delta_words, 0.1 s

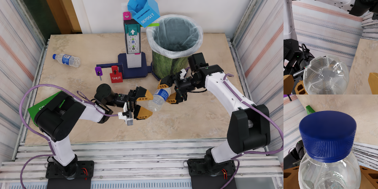R 85 766 439, -84 54 -3, 49 73 -48, 56. L 29 753 374, 97 -7 -22, 0 97 -26, 85. Camera 967, 0 87 49, 100 1 0

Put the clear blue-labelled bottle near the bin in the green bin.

R right 1 down 2 near 1 tipaway 0 close 6 L right 14 up 1 away 10 ccw 3 tipright 1 open 1
